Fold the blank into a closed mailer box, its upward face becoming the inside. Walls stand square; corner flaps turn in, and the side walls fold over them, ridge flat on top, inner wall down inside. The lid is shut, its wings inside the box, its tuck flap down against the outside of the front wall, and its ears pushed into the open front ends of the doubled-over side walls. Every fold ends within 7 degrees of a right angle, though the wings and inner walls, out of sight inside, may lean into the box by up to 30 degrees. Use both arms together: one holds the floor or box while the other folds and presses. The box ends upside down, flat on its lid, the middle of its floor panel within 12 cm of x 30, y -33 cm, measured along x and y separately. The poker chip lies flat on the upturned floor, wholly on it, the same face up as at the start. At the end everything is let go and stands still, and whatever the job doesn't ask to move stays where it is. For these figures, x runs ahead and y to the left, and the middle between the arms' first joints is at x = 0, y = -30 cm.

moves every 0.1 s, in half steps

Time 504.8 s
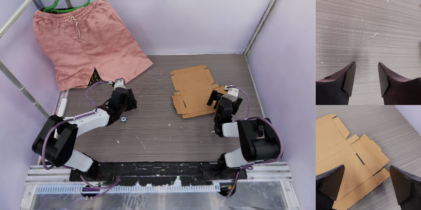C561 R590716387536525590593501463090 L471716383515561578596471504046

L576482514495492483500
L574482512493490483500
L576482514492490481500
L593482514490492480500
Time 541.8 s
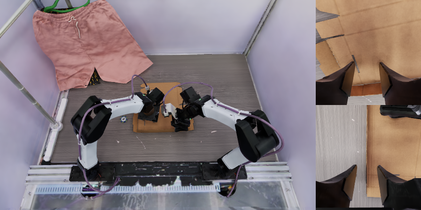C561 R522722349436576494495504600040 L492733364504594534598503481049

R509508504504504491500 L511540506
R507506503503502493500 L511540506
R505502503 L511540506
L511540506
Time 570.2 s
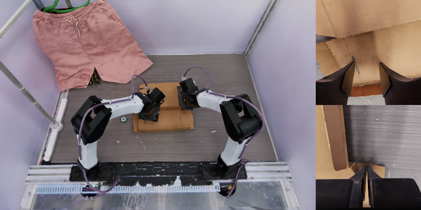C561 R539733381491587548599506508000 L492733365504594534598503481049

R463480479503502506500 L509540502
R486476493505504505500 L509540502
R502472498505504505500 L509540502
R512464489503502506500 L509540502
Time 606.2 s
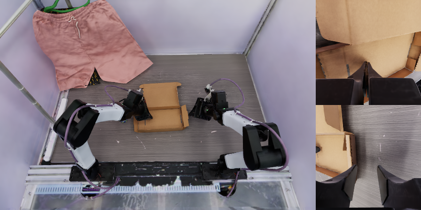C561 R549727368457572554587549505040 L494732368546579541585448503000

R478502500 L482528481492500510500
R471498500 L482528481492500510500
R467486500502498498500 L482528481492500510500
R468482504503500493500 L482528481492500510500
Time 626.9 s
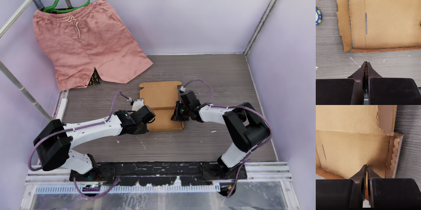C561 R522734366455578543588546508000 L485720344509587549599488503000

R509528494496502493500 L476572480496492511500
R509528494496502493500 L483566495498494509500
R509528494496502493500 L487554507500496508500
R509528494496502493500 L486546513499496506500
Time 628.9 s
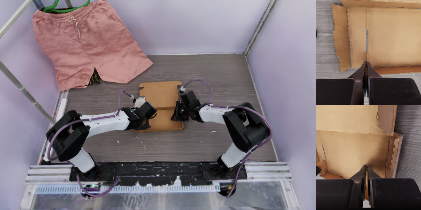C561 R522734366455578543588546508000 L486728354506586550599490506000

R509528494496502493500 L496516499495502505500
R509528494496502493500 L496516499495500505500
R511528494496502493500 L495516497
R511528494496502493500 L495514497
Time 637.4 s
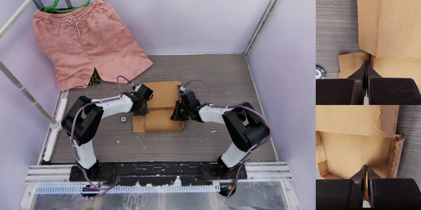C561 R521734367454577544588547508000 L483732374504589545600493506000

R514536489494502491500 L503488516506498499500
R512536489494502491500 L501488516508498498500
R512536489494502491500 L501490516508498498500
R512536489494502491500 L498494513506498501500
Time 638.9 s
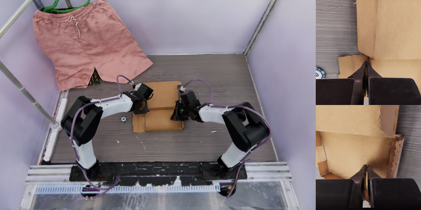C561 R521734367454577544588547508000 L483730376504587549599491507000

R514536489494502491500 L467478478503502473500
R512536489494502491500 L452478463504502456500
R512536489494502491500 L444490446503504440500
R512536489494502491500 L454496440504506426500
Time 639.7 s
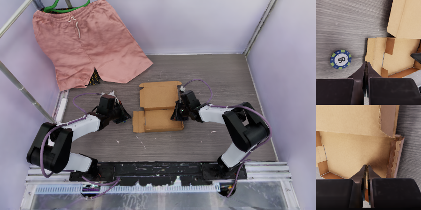C561 R521734367454577544588547508000 L467726366540572557583445511000

R512536489494502491500 L522492477504514467500
R512536489494502491500 L523494481502512477500
R512536489494502491500 L519500482499510486500
R512536489494502491500 L512510479496508491500
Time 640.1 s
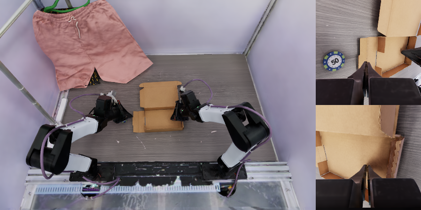C561 R521734367454577544588547508000 L468723367548565558578437506000

R512536489494502491500 L509514476494508491500
R512536489494502491500 L508516476493508493500
R512536489494502491500 L506516478493506495500
R512536489494502491500 L504510487495504497500
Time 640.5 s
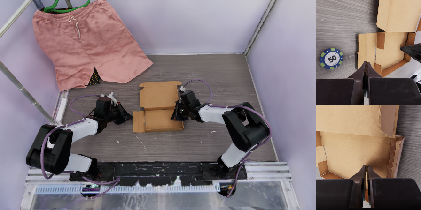C561 R521734367454577544588547508000 L469724364552565556576435505000

R514536489494502491500 L500508492
R514536489494502491500 L499506496
R512536489494502491500 L498506498
R512536489494502491500 L498504500
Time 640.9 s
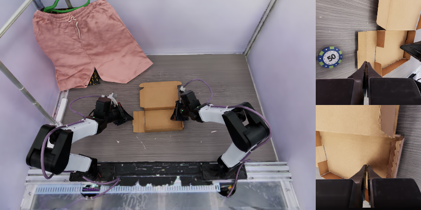C561 R521734367454577544588547508000 L470724363553565555575434505000

R512536489494502491500 L498504500
R512536489494502491500 L498504500
R512536489494502491500
R512536489494502491500
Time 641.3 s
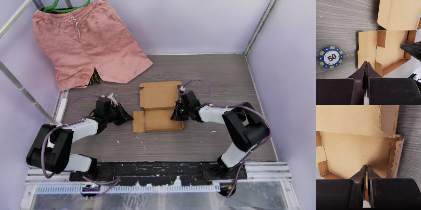C561 R521734367454577544588547508000 L470725363553565555575434505000

R514536489494502491500
R514536489494502491500
R512536489494502491500 L498508500500498500530
R512536489494502491500 L498514500500498500530
R512536489494502491500 L498512500500498500525
R514536489494502491500 L498512502
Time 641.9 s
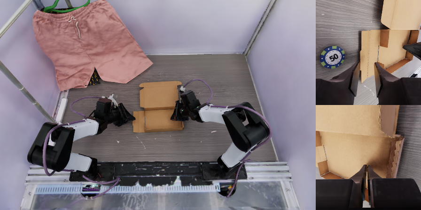C561 R521734367454577544588547508000 L469727363553566554575435506030

R512536489494502491500 L499510504
R512536489494502491500 L499510504
R514536489494502491500 L498510502
R514536489494502491500 L501506504
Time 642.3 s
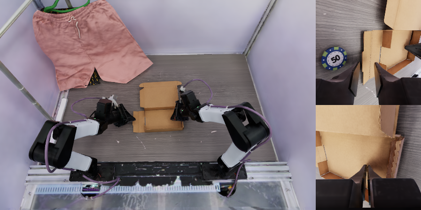C561 R521734367454577544588547508000 L469728363552566554575435506030

R514536489494502491500 L501502504
R514536489494502491500
R512536489494502491500
R514536489494502491500
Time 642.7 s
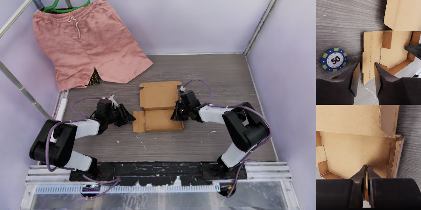C561 R521734367454577544588547508000 L469728363553565555575434506030

R512536489494502491500
R514536489494502491500
R514536489494502491500
R512536489494502491500
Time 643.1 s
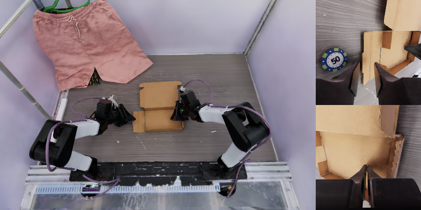C561 R521734367454577544588547508000 L469728363553565555575434506030

R512536489494502491500 L500504502
R512536489494502491500 L500506502
R514536489494502491500 L500506500
R514536489494502491500 L502506500
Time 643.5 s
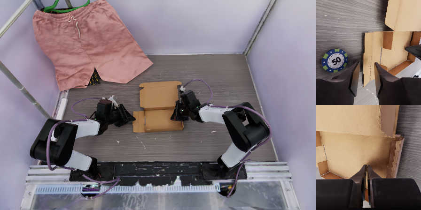C561 R521734367454577544588547508000 L469729364552565555575434506030

R514536489494502491500 L504502501
R512536489494502491500 L508502500
R512536489494502491500 L511500502
R512536489494502491500 L513500502
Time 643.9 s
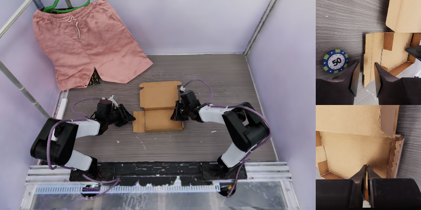C561 R521734367454577544588547508000 L469729364552565556575434507030

R512536489494502491500 L516498501
R512536489494502491500 L516498501
R514536489494502491500 L513498502
R514536489494502491500 L509498502
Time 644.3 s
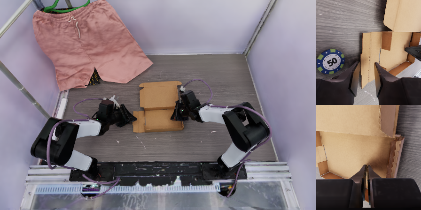C561 R521734367454577544588547508000 L471729364552565556575434507030

R512536489494502491500 L507498503
R512536489494502491500 L507498503
R512536489494502491500 L507498503
R514536489494502491500 L505498503
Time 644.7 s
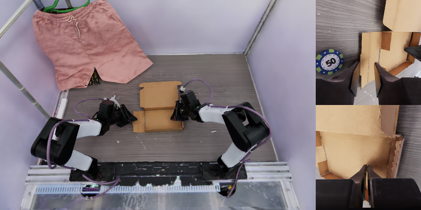C561 R521734367454577544588547508000 L472729364552565556575434507030

R512536489494502491500 L503498504
R512536489494502491500 L501498504
R512536489494502491500
R514536489494502491500
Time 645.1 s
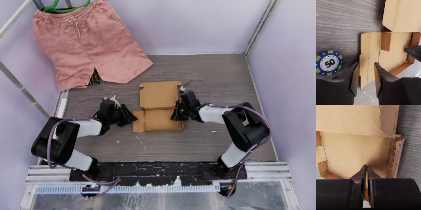C561 R521734367454577544588547508000 L472729364552565556575434507030

R514536489494502491500
R512536489494502491500
R514536489494502491500
R512536489494502491500 L502498502
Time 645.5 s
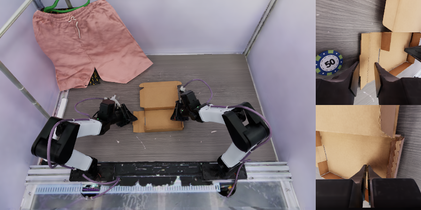C561 R521734367454577544588547508000 L472729364552565555575434507030

R514536489494502491500 L506498501
R514536489494502491500 L509496502
R514536489494502491500 L511494502
R512536489494502491500 L509492502
R512536489494502491500 L509490504
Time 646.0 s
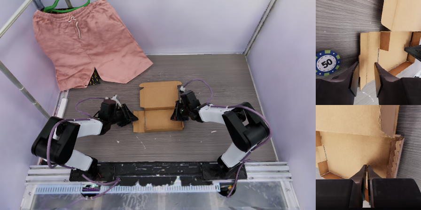C561 R521734367454577544588547508000 L473729364552566555576435507030

R514536489494502491500 L509490504
R514536489494502491500 L509488504
R514536489494502491500 L507488505
R512536489494502491500 L507490503
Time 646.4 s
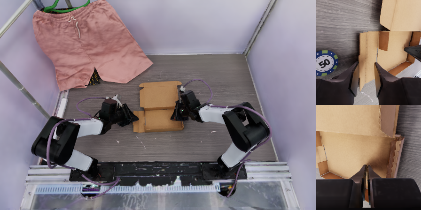C561 R521734367454577544588547508000 L474729364551566554576436507030

R512536489494502491500 L505490505
R512536489494502491500 L505490505
R514536489494502491500 L505490505
R514536489494502491500 L503490506
R512536489494502491500 L503490506
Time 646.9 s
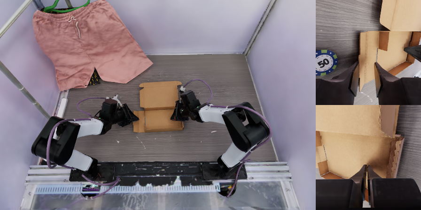C561 R521734367454577544588547508000 L474729364551567554576435507030

R514536489494502491500 L503490506
R514536489494502491500 L503490506
R512536489494502491500 L503490504
R514536489494502491500 L503492504
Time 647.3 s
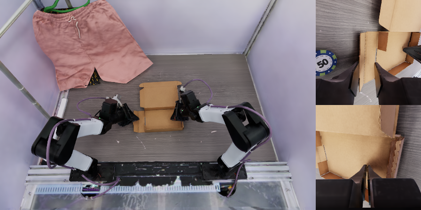C561 R521734367454577544588547508000 L474729364551566555576435508030

R514536489494502491500 L501494504
R512536489494502491500 L500496502
R514536489494502491500
R512536489494502491500
R514536489494502491500
R514536489494502491500
R514536489494502491500
R512536489494502491500
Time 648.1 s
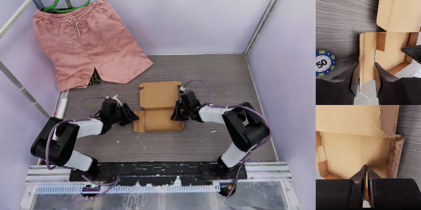C561 R521734367454577544588547508000 L474728364552565555575435507030

R512536489494502491500 L498504500501500504470
R514536489494502491500 L496508501499500506470
R514536489494502491500 L494508499499500506481
R514536487492502491500 L495508497499500504500
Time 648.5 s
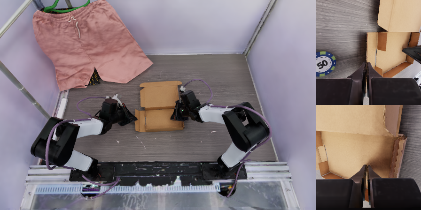C561 R521734367454577544588547508000 L474728365551565556576436506002

R514536487492502491500 L493510497
R514536487492502491500 L495510497
R514536487492502491500 L495510497
R515536485492502489500 L495510497
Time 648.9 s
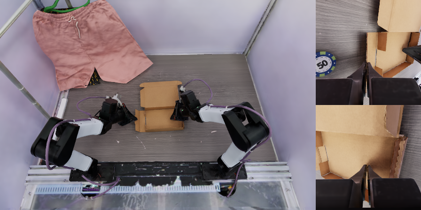C561 R521734367454577544587548509000 L474728365551565556576436506001

R515536485492502489500 L495510497
R515536485492502489500 L495510497
R515536485492502489500 L495510497
R516536487492502489500 L495508497
R516536487492502489500 L495508497
R518536486492502489500 L495508497
R515536485492502489500 L497508496
R515536485492502489500 L497508496
R515536485492502489500 L497508496
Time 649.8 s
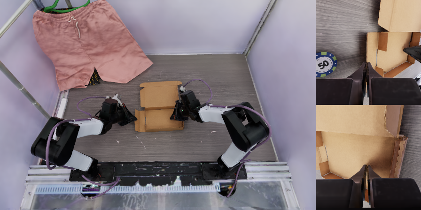C561 R521734367454577544587548509000 L474728365550566556577437506001

R518536486492502489500 L497506496
R518536486492502489500 L499504496
R515536485492502489500 L499502496
R515536485492502489500 L499502496
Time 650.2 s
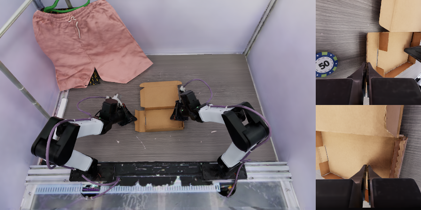C561 R521734367454577544587548509000 L474729365550566556577437506001

R515536485492502489500 L499502496
R517536484492502489500 L499502496
R517536484492502489500 L499502496
R517536484492502489500 L499502496
R515536485492502489500 L499502496
R515536485492502489500 L499502496
R515536485492502489500 L499502496
R517536484492502489500 L499502496
R517536484492502489500 L499502496
R517536484492502489500 L499502496
R517536484492502489500 L499502496
R517536484492502489500 L499502496
R517536484492502489500
R515536485492502489500
R517536484492502489500
R517536484492502489500
R517536484492502489500
R517536484492502489500
R517536484492502489500 L502496498498500509500
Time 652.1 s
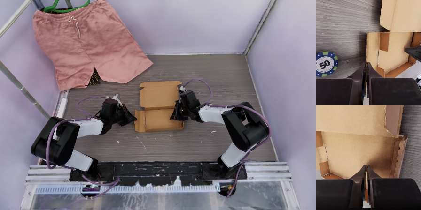C561 R520734367453577544587548509000 L473729365549567556578437506001

R517536484492502489500 L504490499497500517500
R517536484492502489500 L508482500497500527500
R517536484492502489500 L513474504498500533499
R517536482492502489500 L515474503497502535499
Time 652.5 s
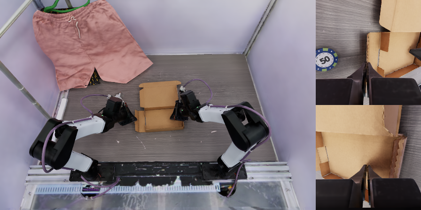C561 R520734368453576544587548509000 L474728364540574555585448508001

R517536484492502489500 L515472505497502535500
R517536484492502489500 L515474505497502535499
R519536484492502489500 L513478506497500537500
R517536482492502489500 L511484506498500539500
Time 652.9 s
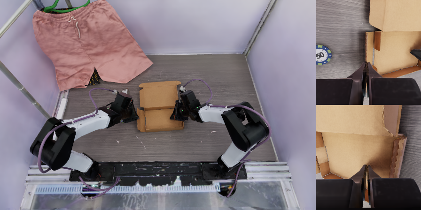C561 R520734368453576544587548509000 L477723364528580553592462508001

R517536484492502489500 L511488504498500541500
R517536484492502489500 L513488506498500541500
R519536484492502489500 L515488505498500541500
R519536482491502487500 L517488505498500541500
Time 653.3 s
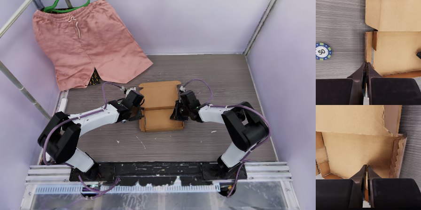C561 R520734368453576544587548509000 L480722365512585552598481508001

R517536482492502489500 L518490507498500539500
R517536484492502489500 L518490507498500539500
R519536484491502487500 L516492507497500537500
R519536484491502487500 L509492506500500529500
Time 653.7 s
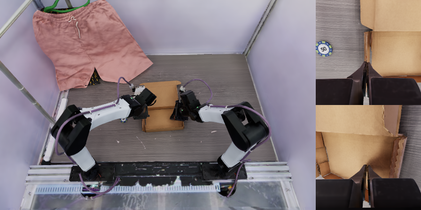C561 R520734368453576544587548509000 L484721365497587550600499507001

R517536484492502489500 L509494506501500526500
R519536484491502487500 L509494506501500526500
R519536482491502487500 L516492507501500526500
R519536484491502487500 L520492508501502526500
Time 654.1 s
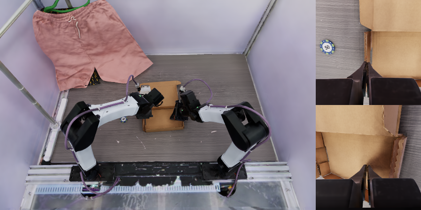C561 R520734368453576544587548509000 L485721365487586549599511508001

R519536484491502487500 L518492509501502524500
R519536484491502487500 L512494508502502518500
R519536484491502487500 L507494507502502512500
R519536484491502487500 L504494507504502507500
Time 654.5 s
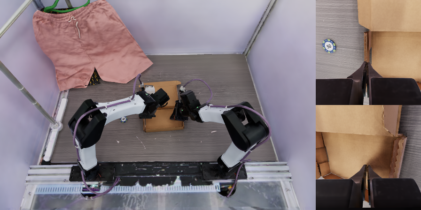C561 R520734368453576544587548509000 L486721365480586548598518507001

R519536484491502487500 L505492507505502505500
R519536484491502487500 L508494509
R519536484491502487500 L510494508
R519536484491502487500 L510494508
